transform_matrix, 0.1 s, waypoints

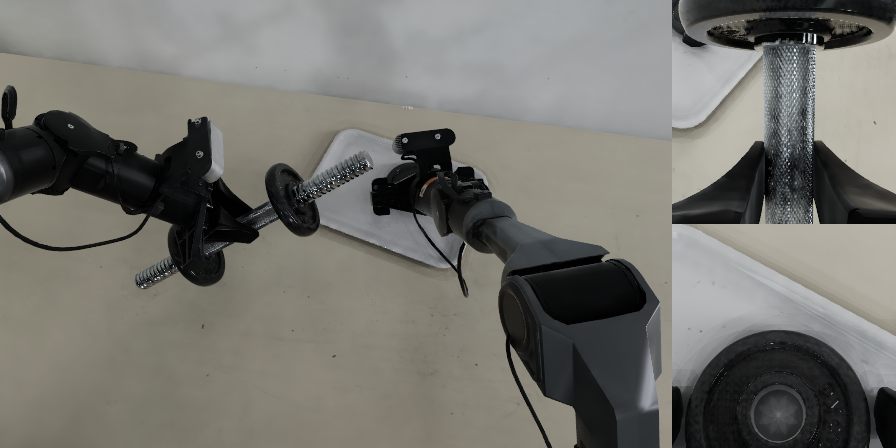R 554 -96 16, 64 23 -73, 33 -94 0, 106. L 355 107 156, 20 -69 -70, -94 -33 6, 25. Camera 20 -66 724, 53 10 -84, 18 -98 0
right matrix: 0.690 0.334 0.642 0.554 0.245 -0.943 0.227 -0.096 0.681 0.001 -0.732 0.016; gripper: 0.106
left matrix: 0.276 -0.941 0.197 0.355 -0.643 -0.333 -0.690 0.107 0.715 0.064 -0.696 0.156; gripper: 0.025

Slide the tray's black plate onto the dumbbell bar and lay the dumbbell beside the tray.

right matrix: 0.684 0.328 0.651 0.554 0.236 -0.945 0.227 -0.096 0.690 -0.002 -0.724 0.017; gripper: 0.077
left matrix: 0.273 -0.943 0.189 0.355 -0.641 -0.324 -0.696 0.107 0.717 0.069 -0.693 0.156; gripper: 0.000
